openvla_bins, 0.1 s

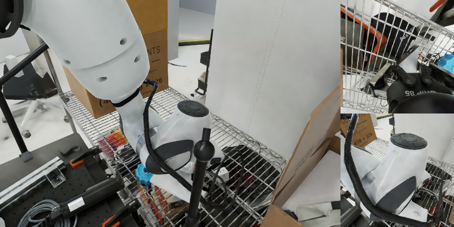R 51 259 668, 0 80 60, -88 -30 38, 55. Camera 626, 0 -80 -61

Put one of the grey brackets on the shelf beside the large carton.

127 120 123 128 128 128 43
